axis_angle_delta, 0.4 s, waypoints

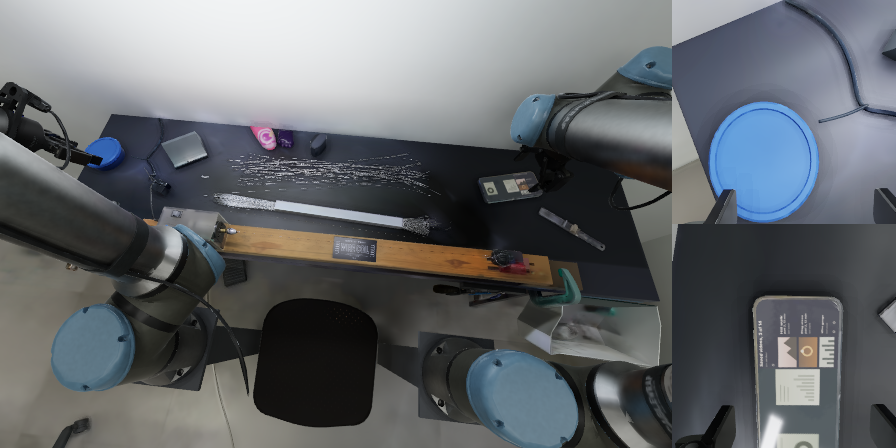R 479 -481 65, 0 0 -100, -97 -26 0, 87. L 415 631 74, 33 -16 -93, -42 -91 1, 87. Camera 49 -38 671, 38 3 -93, 10 -99 1

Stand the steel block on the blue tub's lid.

right position: 0.0 0.0 0.0; rotation: -0.38 0.60 0.70 0.1; gripper: 8.8
left position: 8.5 -13.9 -0.8; rotation: 0.38 0.87 -0.31 3.0; gripper: 8.8
